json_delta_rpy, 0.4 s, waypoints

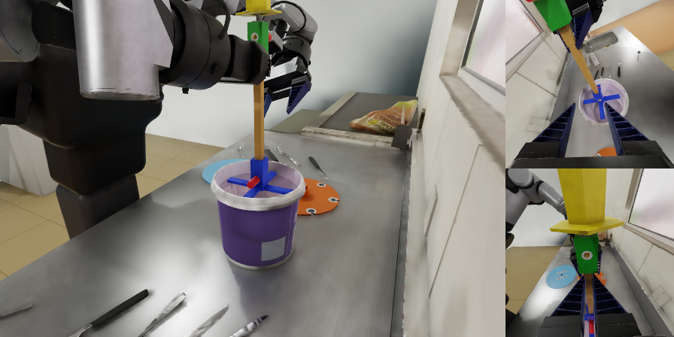R 431 -2 362, -1 98 -18, 100 1 2, 14. L 432 75 280, 15 -89 -43, -94 0 -34, 59. Camera 666 -477 424, -42 81 -41, 89 46 0

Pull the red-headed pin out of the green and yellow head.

{"right": {"position": {"x": -0.8, "y": 0.1, "z": -78.4}, "rotation": {"roll": 0.1, "pitch": 0.6, "yaw": 0.0}, "grip": 0.00}, "left": {"position": {"x": 0.1, "y": 0.2, "z": -0.1}, "grip": 0.58}}
